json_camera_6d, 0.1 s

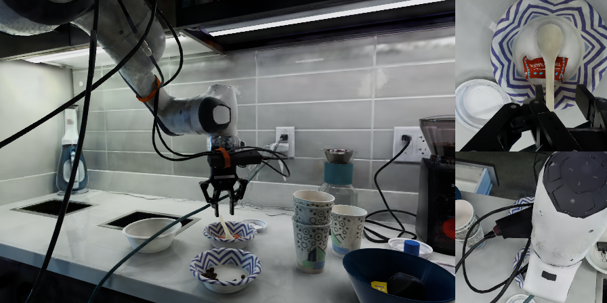R -10 171 764, 2 100 10, -96 5 -28, 41. Camera 323, -1 -100 -9
{"arm": {"position": [-0.010, 0.171, 0.764], "rotation": [0.288, 0.085, -0.954, -0.957, 0.050, -0.285], "gripper": 0.041}}

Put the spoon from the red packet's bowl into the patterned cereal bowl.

{"arm": {"position": [-0.008, 0.177, 0.772], "rotation": [0.290, 0.081, -0.953, -0.957, 0.036, -0.288], "gripper": 0.040}}
